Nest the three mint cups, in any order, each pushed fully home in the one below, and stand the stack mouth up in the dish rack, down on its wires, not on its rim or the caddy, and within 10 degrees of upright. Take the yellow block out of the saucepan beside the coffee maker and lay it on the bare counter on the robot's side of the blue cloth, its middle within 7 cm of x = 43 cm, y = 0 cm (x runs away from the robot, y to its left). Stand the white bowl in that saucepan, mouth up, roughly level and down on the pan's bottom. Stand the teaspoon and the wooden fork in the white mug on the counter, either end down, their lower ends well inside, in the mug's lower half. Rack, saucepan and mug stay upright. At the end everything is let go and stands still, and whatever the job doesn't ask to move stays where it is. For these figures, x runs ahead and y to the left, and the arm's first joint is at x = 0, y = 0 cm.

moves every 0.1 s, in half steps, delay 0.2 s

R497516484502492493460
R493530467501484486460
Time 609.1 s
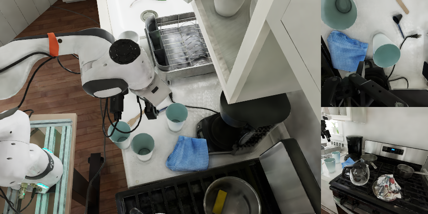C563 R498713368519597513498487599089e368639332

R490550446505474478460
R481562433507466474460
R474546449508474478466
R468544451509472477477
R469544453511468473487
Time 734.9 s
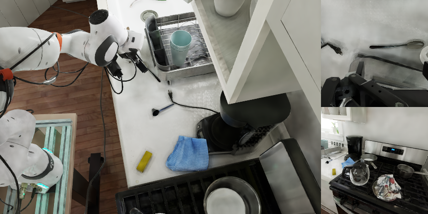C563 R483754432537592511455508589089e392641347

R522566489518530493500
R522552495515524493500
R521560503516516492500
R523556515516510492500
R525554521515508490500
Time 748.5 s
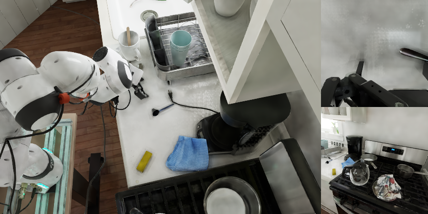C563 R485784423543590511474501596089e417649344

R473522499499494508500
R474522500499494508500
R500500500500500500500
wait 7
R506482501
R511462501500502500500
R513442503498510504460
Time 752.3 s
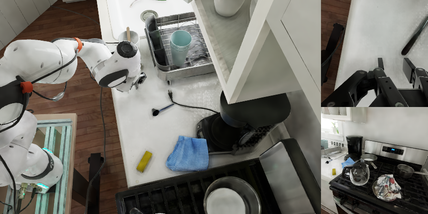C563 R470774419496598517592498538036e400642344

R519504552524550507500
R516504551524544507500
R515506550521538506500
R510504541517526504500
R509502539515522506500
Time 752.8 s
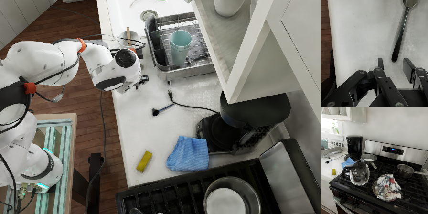C563 R473774423500596529600497509036e401642344

R510502541515524506500
R513500544517526504500
R513502544517526504500e528510503
R506500539514520504500
R504500533510512502500
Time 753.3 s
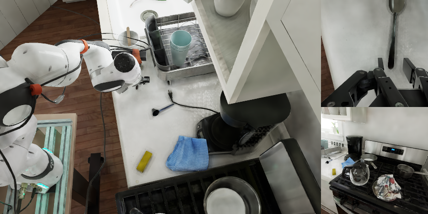C563 R474775426503594534600498496036e403643344

R503500529507506502500
R505500525506504501500
R505500522504504502500
R505500522504504502500
R504500520
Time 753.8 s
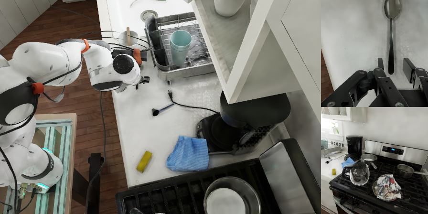C563 R475775428505593537600499491036e404643345

R504500517
R506500513
R506500508
R505500503
R503500500
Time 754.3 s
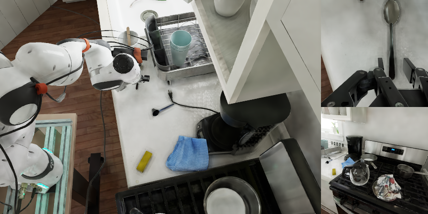C563 R475775430504592538599500489036e405644345

hold
hold
R497498497
R497498497
R497498497
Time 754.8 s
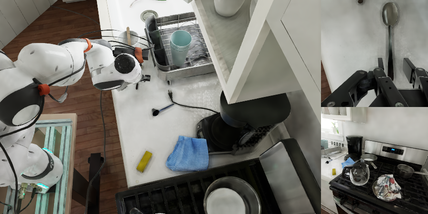C563 R475775431504592539599500489036e406644345

R499498496
R499498496
R499498496
R499498496
R499498496
R499498496
R499498496
R497500497
R497500497
R497500497
R497502497
R497502497
R497502497
hold
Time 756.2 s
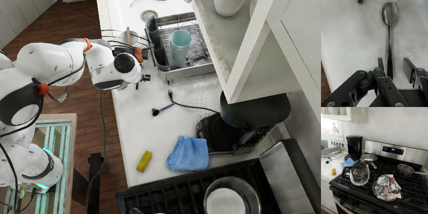C563 R475775430505592538599500489036e406644345

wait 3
R500514497
R502528496501498502500
R502534496
R506538501
R508536506
R509536511
R506528513
R504522515
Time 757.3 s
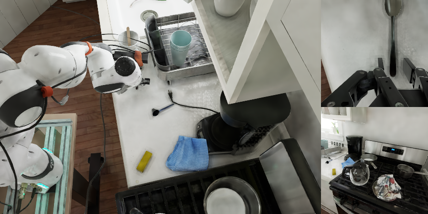C563 R475779428503593537599501490036e408645344

R504514515503500497464
R506510513503500497464
R506510513503500497468
R507510512503500497479
R506510511503500497489
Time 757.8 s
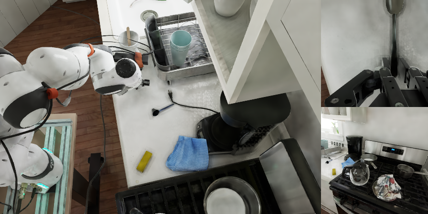C563 R475781428503593537600501490012e411645344

R502510509503500500491
R502510506503500500491
R499510506501500502491
R499510506
R498510504
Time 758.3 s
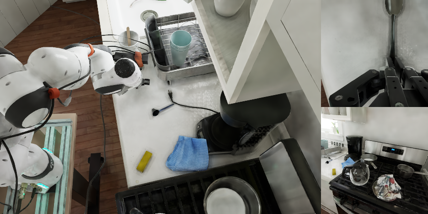C563 R476781429505592538599499490010e411646344

R498510504
R498510504
R497494497
R498478491
R495470468
R491462445
R489458439500494500491
R485456440496488498491
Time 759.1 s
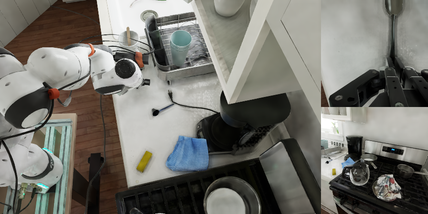C563 R476780427504592539599500489010e409645344

R481454464489474493491
R479452487485462489491
R478452502483454486491
R481452508480448485491
R486452511480446485491
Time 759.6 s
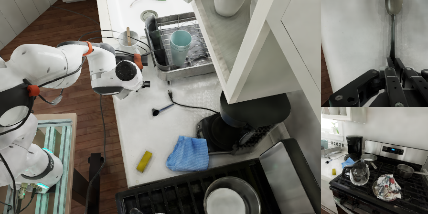C563 R475774422503594535600496503010e401642344

R490450513481446487491
R491450515481446487491
R490450516481446487491
R490452516480444485491
R489452515480444485491
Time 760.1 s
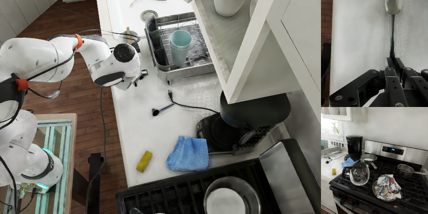C563 R473768425502597525593489534010e396641345

R489452515480444485491
R490450513480446485491
R490450513480446485491
R490450513479446487491
R490450513479444487491
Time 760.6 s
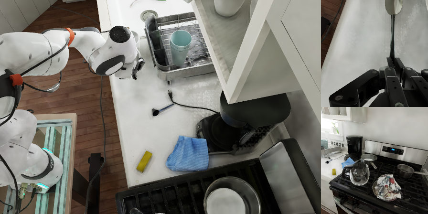C563 R472762429505599516576486563010e394641346

R492450512479444487491
R492450512479444487491
R493450511479446487491
R492450512480446485491
R492450512482444484491
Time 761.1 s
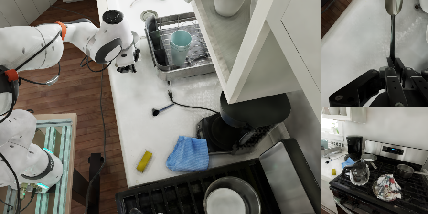C563 R471756433510599507551488585010e392641347

R492450512483444483491
R492450509485444481491
R492448509486444480491
R494448508489444480491
R495448509494444479491
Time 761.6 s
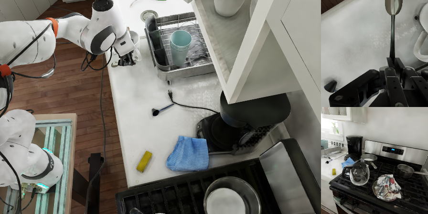C563 R470749437518598505520491598010e388640348

R496450511498444478491
R495452509502446477491
R494456508505446478491
R492456506509446477491
R489456506511448478491
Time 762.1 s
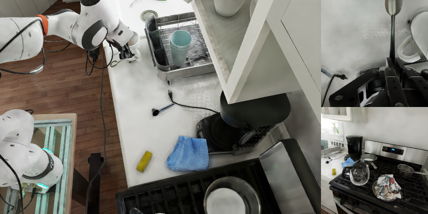C563 R470742442527595513485491599010e380640348

R490456503512448477491
R489456506513448479491
R489458506513448479491
R489458506512448480491
R489460506511448478491
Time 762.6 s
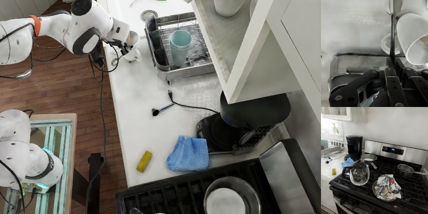C563 R469735446531590531454486588010e374639345

R489458509513448479491
R488460510513448479491
R486460511513446479491
R486460511513446479491
R486458511513446479491
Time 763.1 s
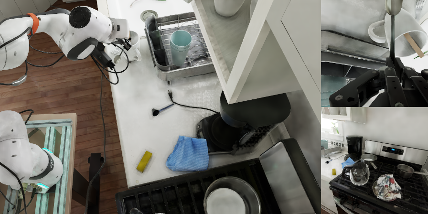C563 R468729449529583548427486567010e373639340

R486458514515448477491
R487456516515448477491
R487454521516446479491
R486450524516446479491
R485450525518444480491
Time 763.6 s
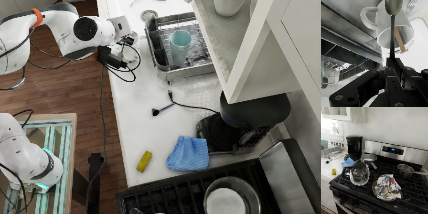C563 R467724452521576562409492541010e376638336

R484448528518444480491
R486458524514458486491
R490468519511472491491
R489480515509482495491
R489486515506488498491
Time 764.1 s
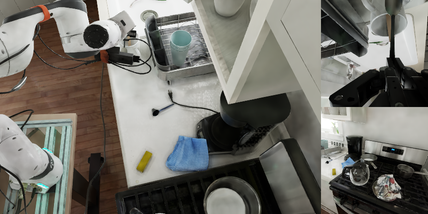C563 R466718454511570570401499516010e378638334

R490486513506490498491
R492486512506492498491
R495488509504494499491
R497492505
R500496503
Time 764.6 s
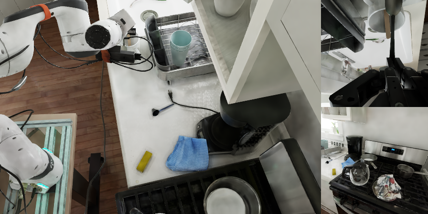C563 R465717456509568572401500512010e378638333

hold
hold
hold
hold
hold
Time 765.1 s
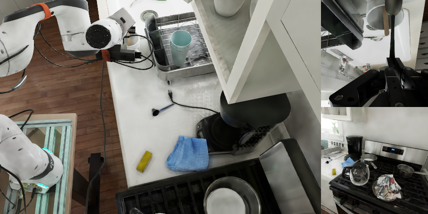C563 R465716456508568573401500511010e378638334

R505502522
R507502546
R510502575
R512504594
R517508603
R521508604
R521520586
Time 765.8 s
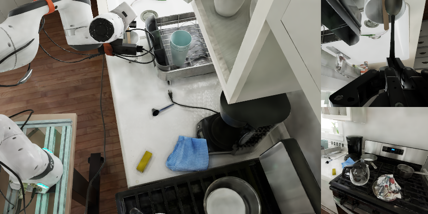C563 R465716466506567574400499509010e383639339

R519528570499506498491
R514542545497506497491
R510550528497506497491
R506558516
R504562507
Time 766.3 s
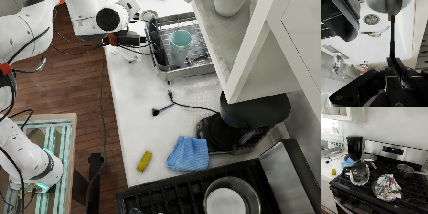C563 R467722477506568573400499509010e391641348

R501568502
R499574496
R497580490
R496582485498504494491
R496576483496502495491
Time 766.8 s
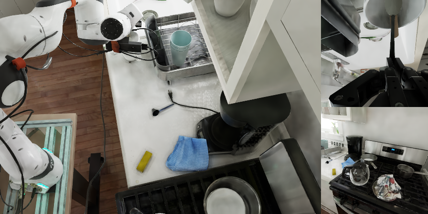C563 R468734478506567574400498510010e395643353

R497570484496502495491
R499556486496504495491
R498548488498504494491
R498530491496504495524
R496518493496502495524
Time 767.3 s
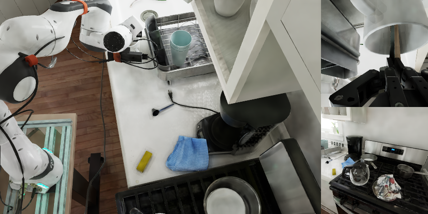C563 R468746476506567574400498510010e399645357

R498506494496502495523
R499502496498504494513
R499502496496504495500
R501502494
R498502494
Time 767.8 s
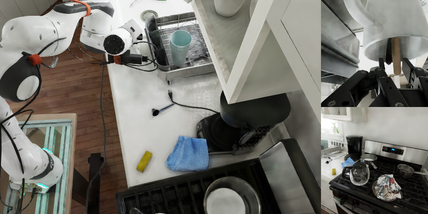C563 R468748476506567574401499510034e400645358

R498504494
R496504493
R498504494
R498502494
R497500497
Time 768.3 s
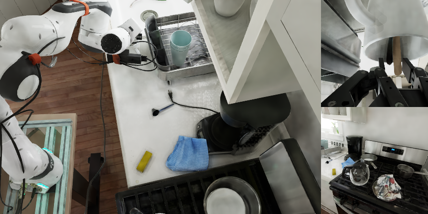C563 R468748476508568573401501511034e400645358

hold
hold
hold
hold
R499478486
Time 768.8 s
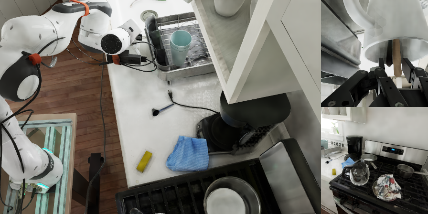C563 R468749476508568573401500511034e399645357

R497460474
R494440461
R489428455
R482414447503496503540
R480404441503496503540
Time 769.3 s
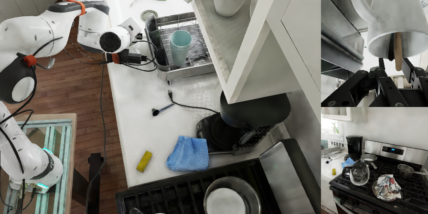C563 R469744473510569572401501512034e397643355

R480386431503496503540
R479370424503496503540
R479402440501498504532
R481440458501498504522
R483478476501496504512
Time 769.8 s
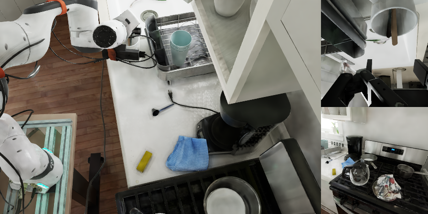C563 R468723463511568573401502512077e385639343

R488502489499496506500
R493506495499496506500
R496502498501496504500
hold
R501496502
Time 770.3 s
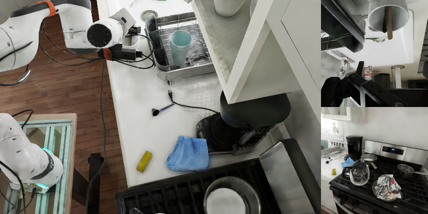C563 R466721460509568572401501512089e380638339

R501494504
R499494506
R499494506
R499494506
R501496504
